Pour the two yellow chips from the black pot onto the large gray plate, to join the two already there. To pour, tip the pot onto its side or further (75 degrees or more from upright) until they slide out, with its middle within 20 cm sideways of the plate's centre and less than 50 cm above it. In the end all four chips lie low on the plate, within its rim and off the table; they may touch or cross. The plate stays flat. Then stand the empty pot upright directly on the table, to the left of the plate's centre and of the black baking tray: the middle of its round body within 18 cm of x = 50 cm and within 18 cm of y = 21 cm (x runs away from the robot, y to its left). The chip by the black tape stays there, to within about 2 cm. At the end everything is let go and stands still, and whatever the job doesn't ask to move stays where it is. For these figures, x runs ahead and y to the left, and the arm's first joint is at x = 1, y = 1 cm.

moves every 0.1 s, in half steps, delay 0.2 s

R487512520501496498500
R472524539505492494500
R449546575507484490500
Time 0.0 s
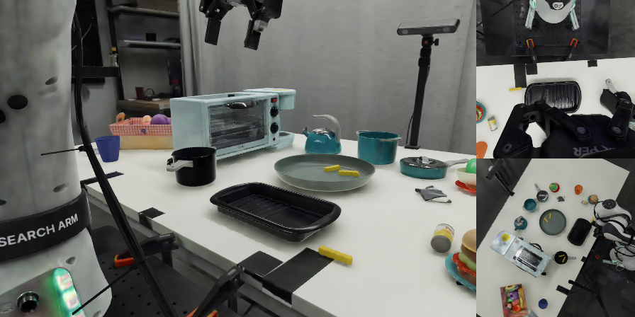C516 R494498379476597497432485572088e418411307

R431562599512480484500
R420572613513478482500
R416576614515478479500
R418580613515478479500
R420582613515478479500
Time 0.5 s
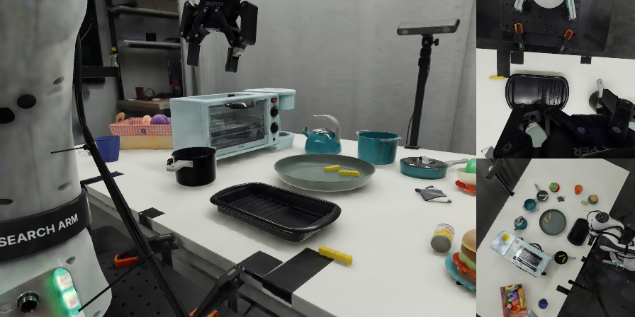C516 R484508394483599499423487562088e419411306

R424588612515476481500
R428594610515476481500
R434602609515474481500
R438610608515474481500
R450610592512476484500
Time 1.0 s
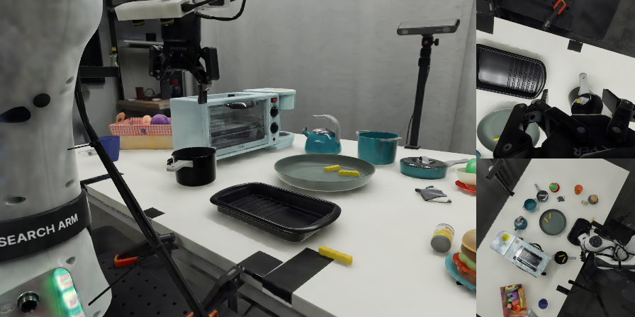C516 R469523415497600508411494546088e423409311

R462606576511480486500
R480586552508488491500
R492568536505492494500
R502540520
R506518515
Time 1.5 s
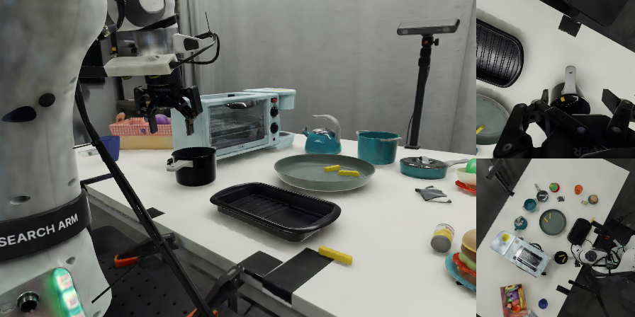C516 R461540429505599515406500533088e431405328

R508502512
R510496512
R509494510
R509494510
R507496508
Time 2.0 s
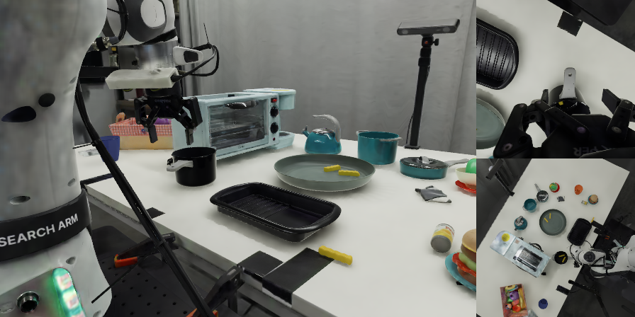C516 R460545430505599516405500531088e434405335

R504498505
hold
hold
hold
hold
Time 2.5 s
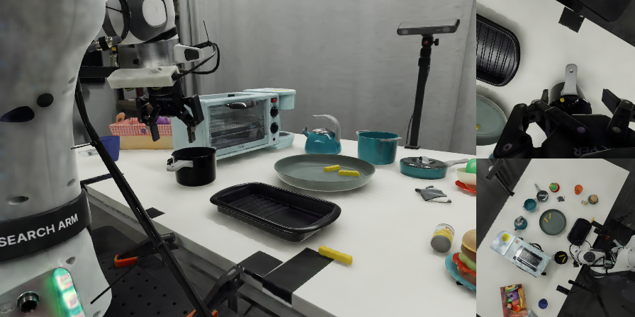C516 R461544431506598516405501531088e434405335

R501530504500500500484
R504560507500500500484
R504572507500500500487
R502580506499500502486
R502578508499502502488
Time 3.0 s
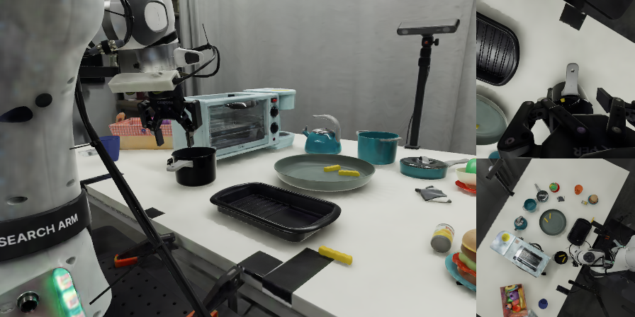C516 R461547432507598517405502531073e436405338

R500558508499502502485
R501542510499502502492
R498524509499500502460
R500510506501500502460
R501502504500500500460
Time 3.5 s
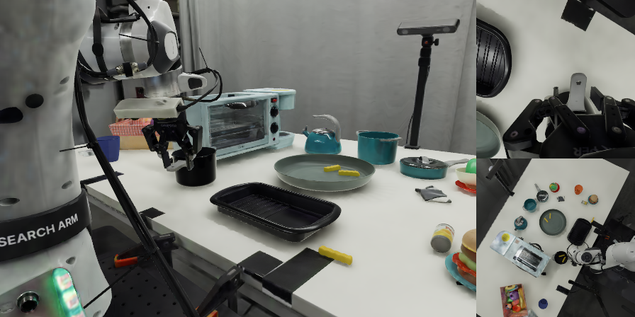C516 R462559433507598516405501531055e445407351

R502498499500500500460
R502498499500500500467
R501498498500500500474
R501498498500500500474
R501498498500500500475
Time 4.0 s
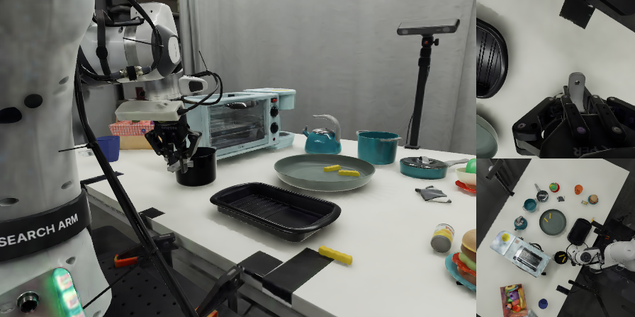C516 R462560434506598516405501531025e447408353

hold
hold
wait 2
R501476498
R501454498
R501412496
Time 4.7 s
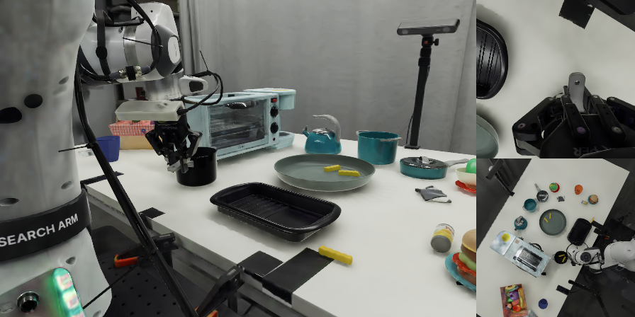C516 R462560434506598517405500532025e446408352

R500376494
R496392495
R496420495
R497458490
R499486488
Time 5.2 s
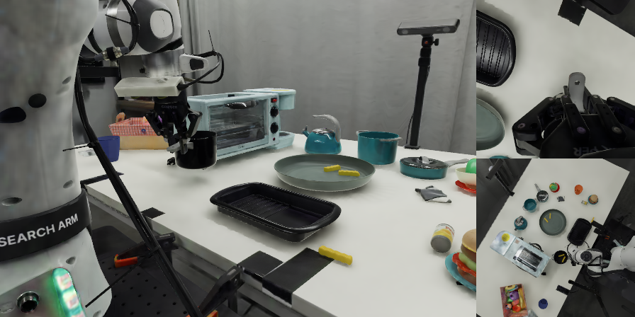C516 R462547435505598517405500532025e437405342

R500500487
R499502488
R500498492
R499496496
R498496499
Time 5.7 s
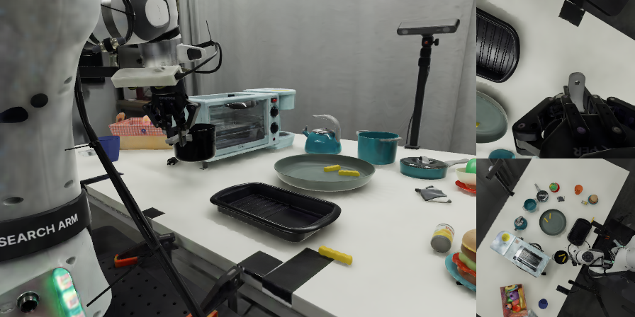C516 R462544434506598517405501532025e434405337

R500496500
hold
hold
hold
hold
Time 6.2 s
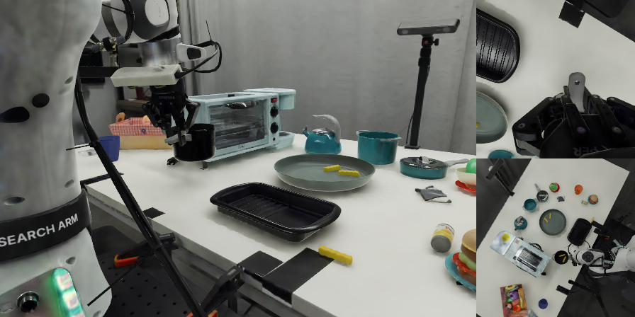C516 R462544433506598516405500531025e434405336

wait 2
R527494494494496493490
R557486488488494487490
R606472479478488475490
R646460478474484468490
R669452480468482461490
R676450482465482460490
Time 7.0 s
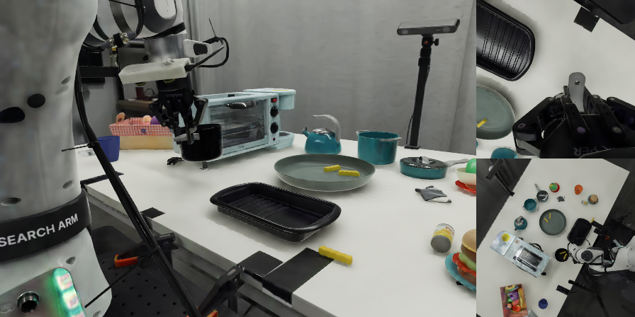C516 R470542430512599510404509526025e433405336

R675450485465480458490
R672452492463480459490
R668458499462478457490
R668462505461478457490
R662470513462478457490
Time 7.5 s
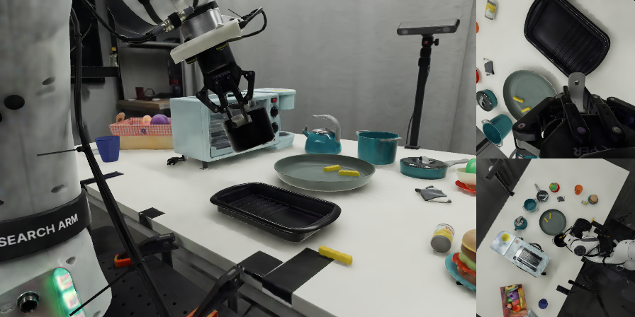C516 R499532423535594494407535510025e434405337

R658478521462478457490
R648486528464476456490
R639492533464476456490
R624500539464476456490
R614504542464476456490
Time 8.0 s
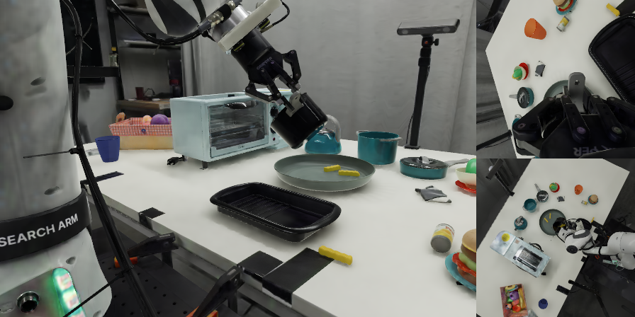C516 R532523418565573477424561479025e445406345

R599512548466474456490
R588516553466474456490
R569522559468472455490
R558526562468472455490
R541530563468472455490
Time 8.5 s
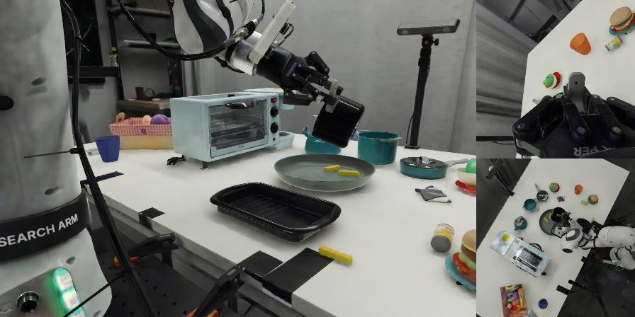C516 R552519419586543473449569449025e458411355

R529534564469472457490
R513536567467470458490
R502538570467470458490
R487538570467468458490
R475536572467468458490
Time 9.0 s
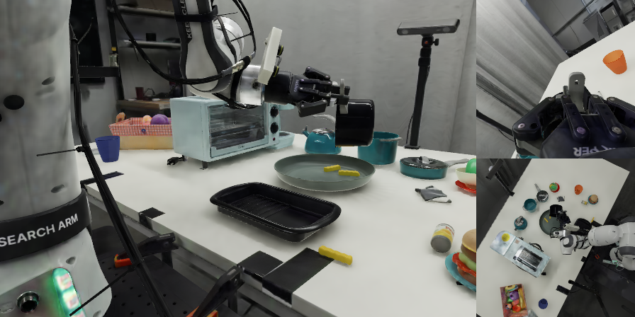C516 R558519425598510481479563425025e468418366

R471536567467470459490
R468534561469472463490
R472532554473474470490
R476530547477478478490
R483528536485482486490
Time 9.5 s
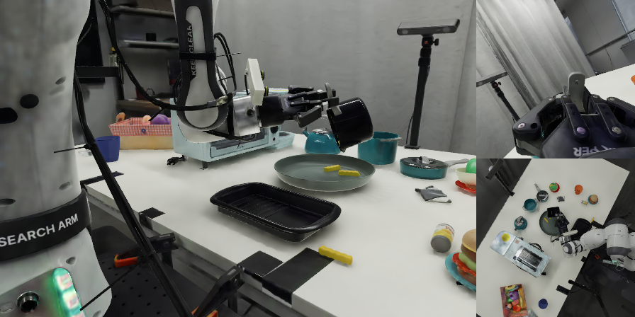C516 R554519434598480497507546412025e472428378

R489526528492488494490
R494526523496490499490
R496524522498490501490
R496524522499490502490
R495526520501490502490
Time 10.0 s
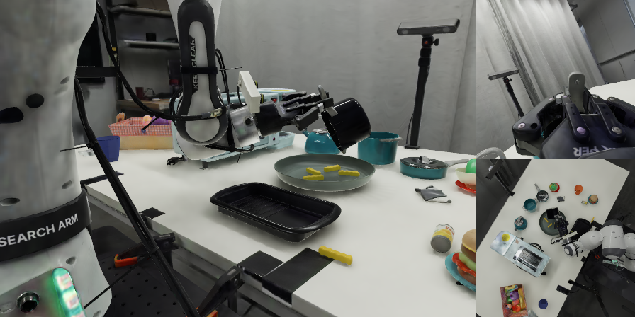C516 R552520436596472503514538409025e472432383

R496526516501492502490
R499522511
R502514506
R503506503
R502500501
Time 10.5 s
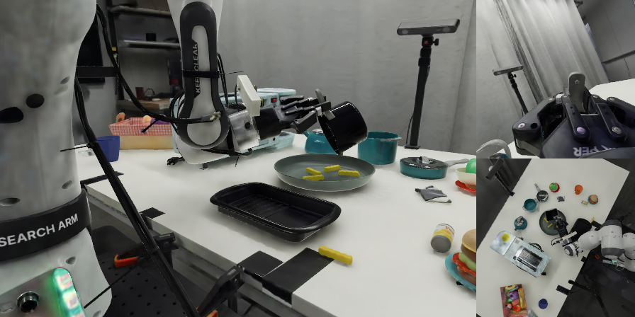C516 R551523438596472508518536408025e473433383

hold
hold
hold
hold
hold
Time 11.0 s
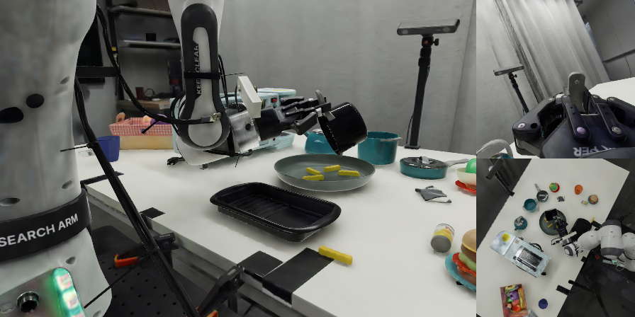C516 R551523439596472508518538409025e473434384

R508502493505506511490
R517500487512510519490
R530496473524518533490
R539488462533522542490
R541480455537526550490
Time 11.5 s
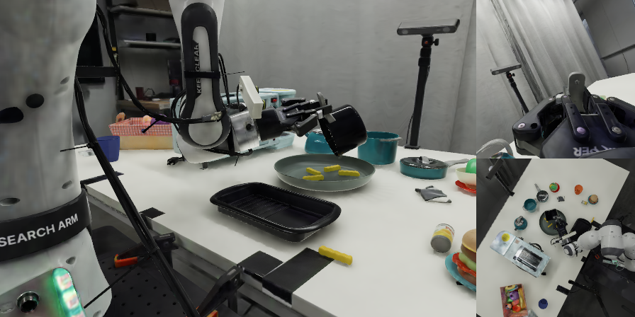C516 R552525439597476505515541410025e473433383

R540476451540526551490
R525472449540526553490
R512474449540526553490
R492476452542526552490
R478478454540524553490
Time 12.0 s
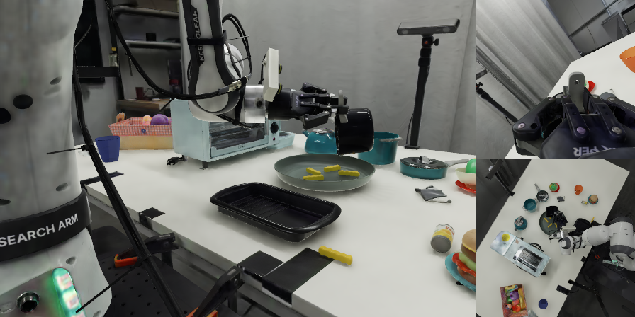C516 R561524432599507487486561422025e471423372

R461482457540524551490
R448484457536522552490
R431490457534520553490
R417494458533520551490
R400498458533520551490
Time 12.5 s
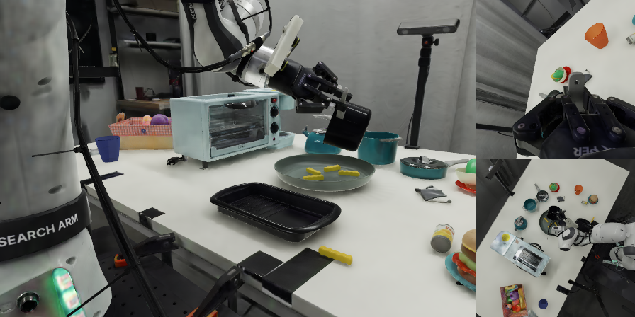C516 R557523426587544478451570448025e464414359

R388504460533520551490
R375512463535518550490
R365516464535518548490
R353524466535518548490
R345530468535518548490
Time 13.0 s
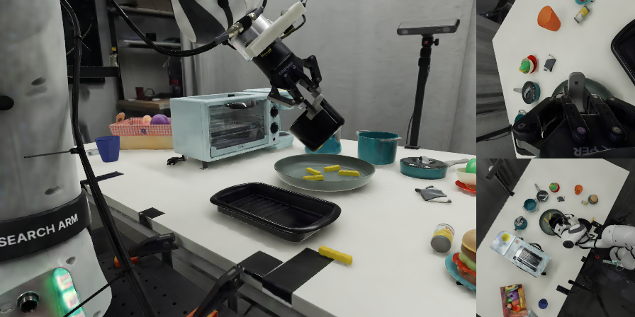C516 R539526423563575482423559475025e453408349

R335538471535518548490
R328544475537518548490
R324548480536518546490
R322550483536516544490
R327554486535516540490
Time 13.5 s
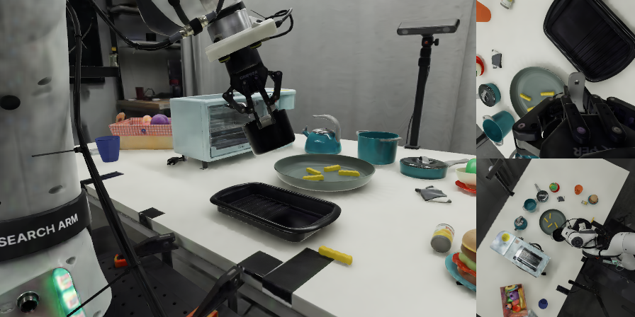C516 R510534423532595496405532502025e441405341

R336560487531514537490
R375568486525510528490
R412576484518506520490
R454574484509500510490
R479574485504498505490
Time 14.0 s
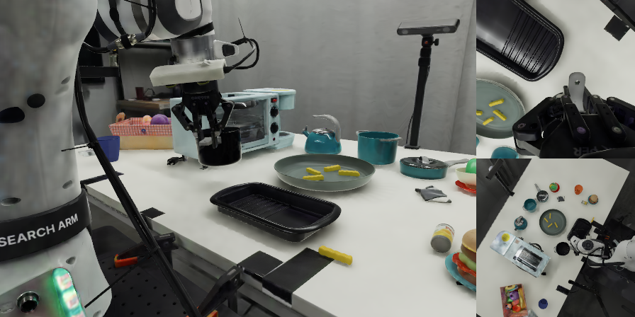C516 R479545424507599514402505518025e438405336

R493564490
R500554492
R500542494500494500490
R501532496500494500490
R499522496500494500490
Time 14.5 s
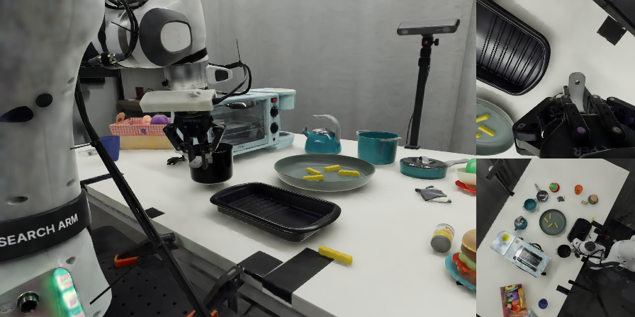C516 R475556423504598517402501521025e443406343

R499514496500494500490
R499508498500492500490
R499504498500492500490
R499504498500494500490
R499504498500494500490
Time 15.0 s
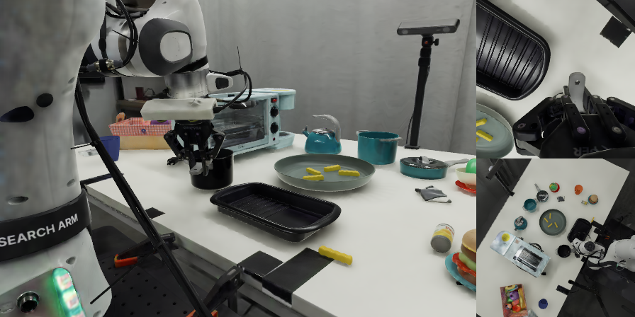C516 R475559423504598517402501521025e445406347

R499504498
hold
hold
hold
hold
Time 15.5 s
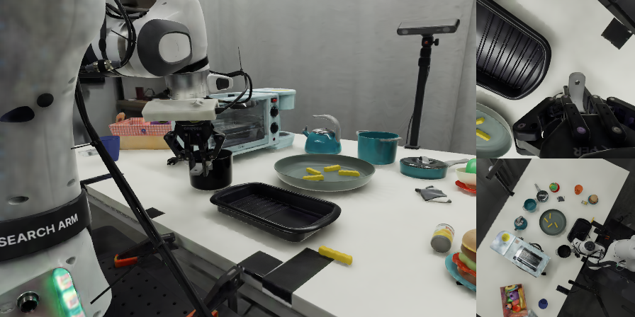C516 R475559423504598517402501518025e445406347

hold
hold
R500498500500500500514
R500498500500500500514
R500498500500500500514
R500500500500500500507
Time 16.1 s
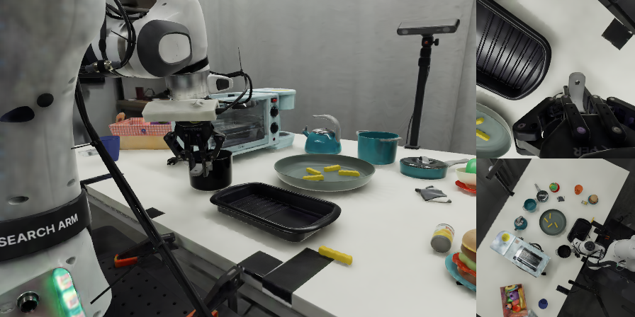C516 R475559423504598517402501518029e445406347

hold
hold
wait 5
R499466498500500500527
R499430498500500500527
R499382496498500501540
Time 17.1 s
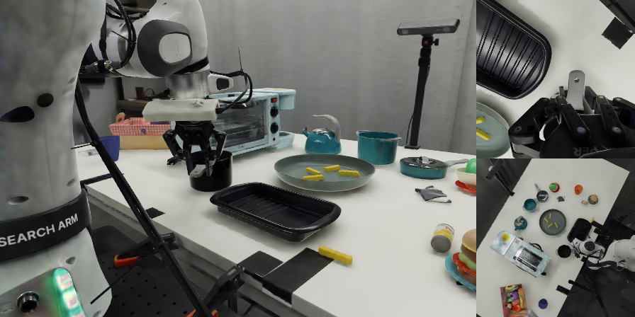C516 R475559423504598517402501518041e444406346

R498344494500500500536
R503368489499502498526
R505410482499504496517
R505456476496504495507
R505490476495506497500
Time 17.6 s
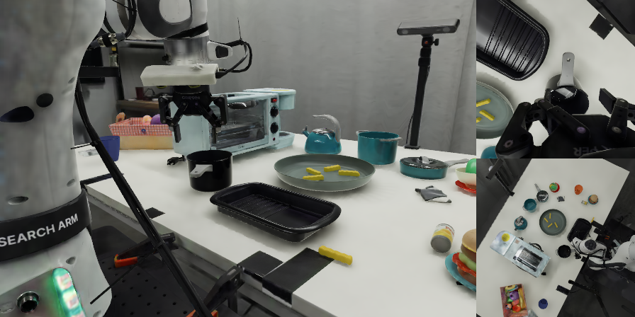C516 R474541426502598519401499516084e436405332

R505502476493506498500
R506504479493506498500
R506500484495504497500
R504496491
R501496496
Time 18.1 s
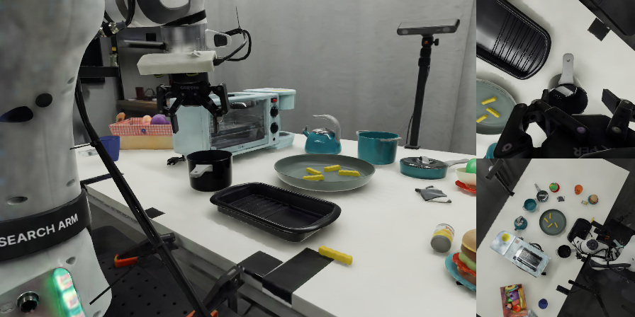C516 R475539423503598517402500517088e433405326

R498496499
R498496501
hold
hold
hold
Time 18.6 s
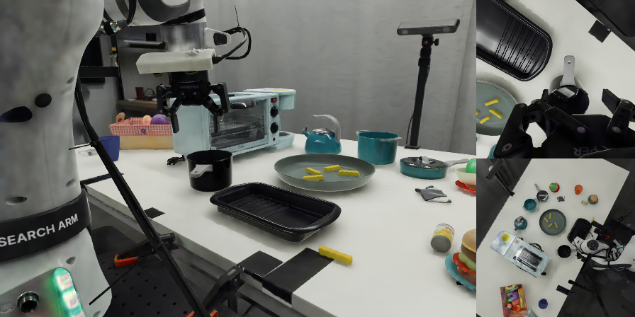C516 R475538423504599517402501518088e432405325

hold
hold
hold
hold
hold
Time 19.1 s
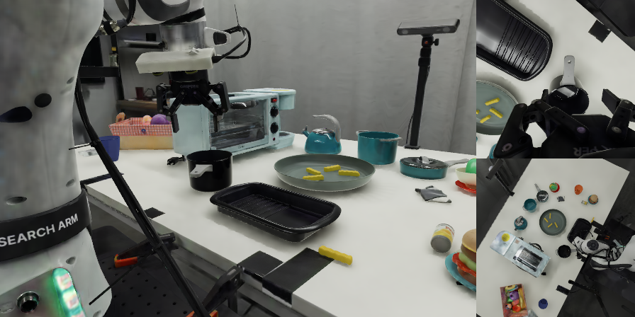C516 R475538422504598517402501518088e432405325

hold
hold
hold
hold
hold
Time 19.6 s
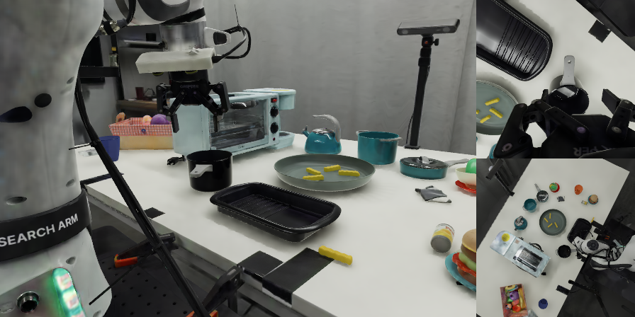C516 R475538422504598517402501518088e432405325

hold
hold
hold
hold
hold
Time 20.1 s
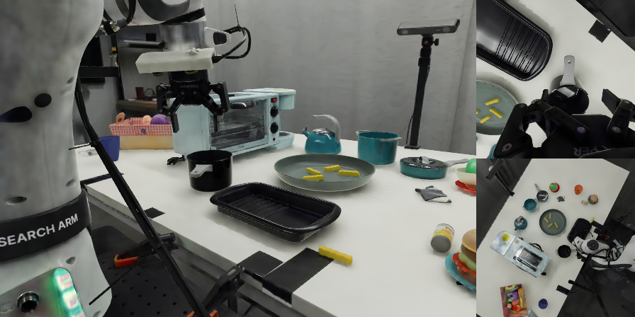C516 R475538422504598517402501518088e432405325

done
